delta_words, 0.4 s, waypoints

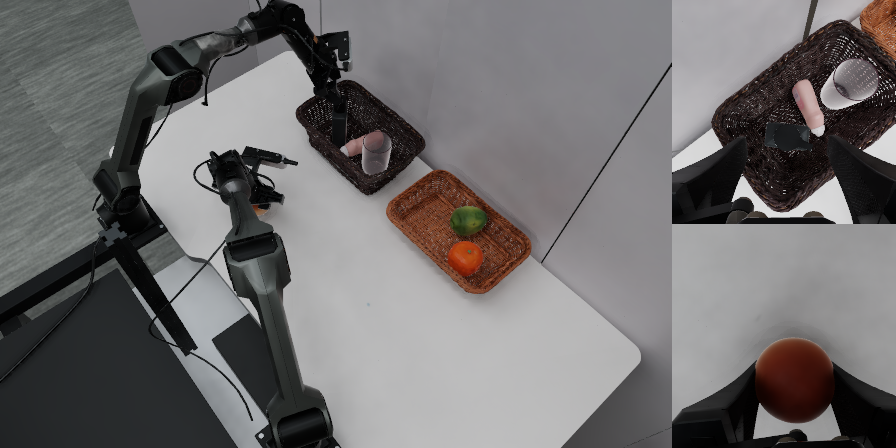R -189 1074 732, 11 95 29, 96 -3 -28, 56. L -1 929 953, 46 89 1, 4 -1 -100, 77. Camera 1119, 0 85 53, 100 0 0

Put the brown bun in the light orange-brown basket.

R left 1 up 29 away 1 tipleft 1 close 41 L right 0 open 1
